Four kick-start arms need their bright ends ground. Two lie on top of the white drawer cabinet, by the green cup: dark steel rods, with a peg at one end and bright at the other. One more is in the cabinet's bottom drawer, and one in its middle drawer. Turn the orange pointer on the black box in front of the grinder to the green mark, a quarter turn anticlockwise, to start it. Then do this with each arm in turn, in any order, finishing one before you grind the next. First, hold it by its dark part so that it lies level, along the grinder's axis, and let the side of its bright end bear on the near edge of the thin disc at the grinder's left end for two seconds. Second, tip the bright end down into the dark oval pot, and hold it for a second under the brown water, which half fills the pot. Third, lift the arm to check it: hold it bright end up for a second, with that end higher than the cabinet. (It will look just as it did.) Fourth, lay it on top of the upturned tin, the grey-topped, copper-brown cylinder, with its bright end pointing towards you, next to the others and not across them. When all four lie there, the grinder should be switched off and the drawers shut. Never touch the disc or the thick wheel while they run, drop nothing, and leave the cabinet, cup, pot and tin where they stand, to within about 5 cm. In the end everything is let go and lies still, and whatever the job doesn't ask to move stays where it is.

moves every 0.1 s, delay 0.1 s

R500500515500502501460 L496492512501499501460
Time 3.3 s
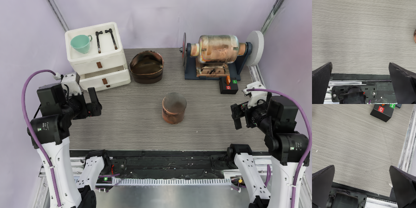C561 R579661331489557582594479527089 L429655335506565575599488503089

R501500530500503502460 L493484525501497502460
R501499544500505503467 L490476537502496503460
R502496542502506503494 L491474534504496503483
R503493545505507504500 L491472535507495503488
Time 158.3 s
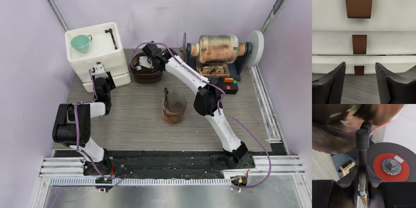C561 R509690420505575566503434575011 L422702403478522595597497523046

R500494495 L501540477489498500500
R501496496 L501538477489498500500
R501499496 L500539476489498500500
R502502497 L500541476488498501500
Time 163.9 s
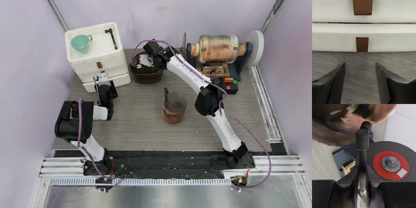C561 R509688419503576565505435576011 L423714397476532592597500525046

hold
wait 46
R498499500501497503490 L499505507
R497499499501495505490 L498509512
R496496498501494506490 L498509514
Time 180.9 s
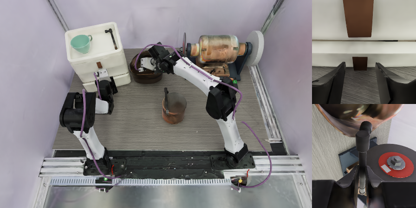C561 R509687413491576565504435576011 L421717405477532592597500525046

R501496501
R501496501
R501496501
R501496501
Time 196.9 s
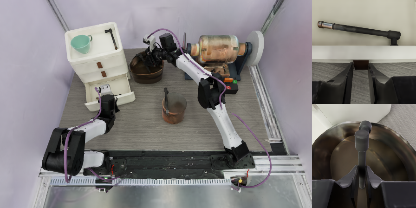C561 R476696428416543532542514590011 L430717373478550584597500525020

R500504500
R500504499
R500504500
R500504500
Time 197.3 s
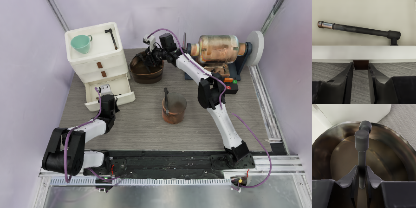C561 R476696428416543532542514590011 L430717373478550584597500525020

R500504500
R500504499
R500503500
R500503500
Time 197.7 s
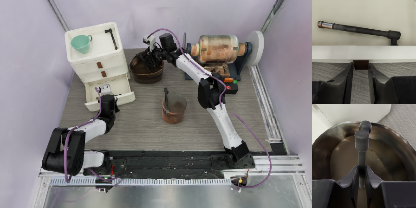C561 R476696428416543532542514590011 L430717373478550584597500525020

R500503500
R500503500
R501488499502500501490 L500500500500500500516
R501473498505500503490 L500500500500500500516
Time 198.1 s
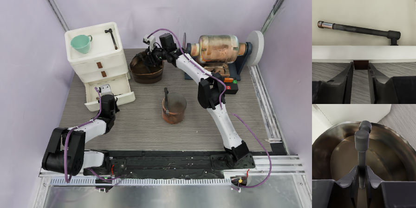C561 R476696428416543532542514590011 L430717373478550584597500525020

R502458497507500505490 L500500500500500500515
R502459497507500505490 L501487510506500499500
R504446495509500507490 L503477519511500497500
R504437494510500508490 L503476520512500497500
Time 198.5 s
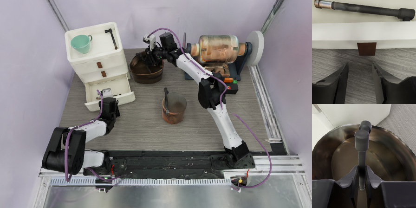C561 R476692428415541534541512590011 L429724368478559578597504525035

R505433493510500509490 L503476520512500497500
R506429491509500510490 L503476511508500498500
R507430489507500510490 L504477501503500498500
R507442489505500509490 L504482495
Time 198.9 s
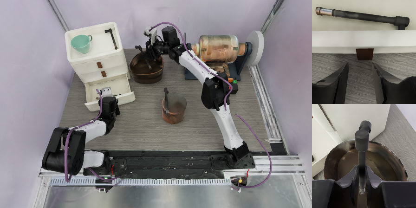C561 R477677427413532537541507591011 L429719371478554582597501525035

R508453485498500508490 L504479489494501499500
R510462481493500508490 L504478486488501499500
R512474477485501508490 L503468490486503499500
R515481474480501507490 L504463494485506498500
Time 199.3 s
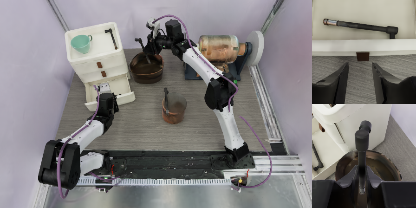C561 R478667424411527537541512590011 L430707371480554582597501524035

R513486476481501505490 L503479490485506499500
R514489474478501505490 L501493489483511502488
R515493470475501505490 L499501490483516505488
R517495465471501505490 L498505494484521507491
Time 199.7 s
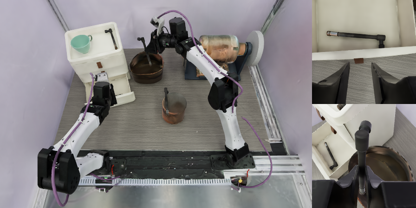C561 R482664420410529534542529586011 L432698372486560578599502516024

R518494463469502505490 L499506499487525508500
R518491463468502505490 L501512499488528509500
R517490462468502505490 L502513500489530510500
R517490461467502505490 L503510502490530510500
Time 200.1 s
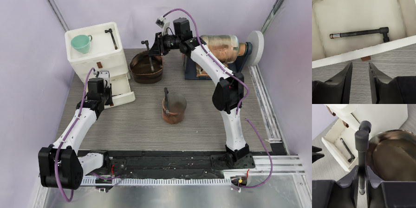C561 R486663414410533529543551575011 L429699372496567574599512494024

R517493459466502505490 L503507504492531509500
R517494458465502504490 L503506504492531509500
R517494458465502504490 L503507503492531509500
R517493459464502504490 L504507503491531509500
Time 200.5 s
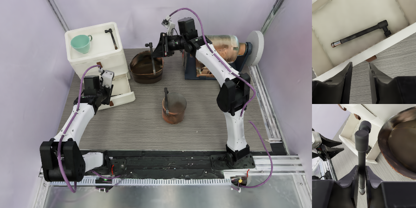C561 R490661407410536524543570557011 L428699375508571570593521469024

R517493458464502504490 L504508502491531508500
R517493458463502504490 L503508501491531508500
R517494457463502504490 L503509500491530507500
R517493457462502504490 L503509499491531507500
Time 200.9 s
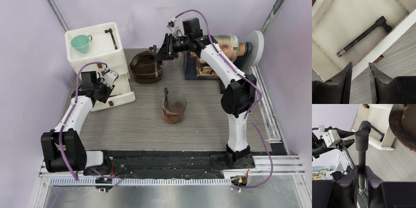C561 R495658400410538519543583536011 L427700377518576562579527444024

R516493456462502504490 L504509499491531507500
R516493457461503504490 L503509498490531507500
R516493457461503504490 L504509497490530507500
R516493457460502504490 L503510496490530506500
